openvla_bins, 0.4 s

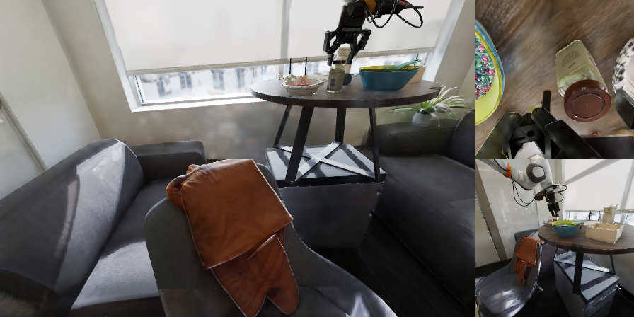R 364 -343 686, 4 73 68, -100 7 -2, 68. Camera 144, -6 -88 -47

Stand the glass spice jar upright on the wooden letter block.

128 128 128 128 128 128 197
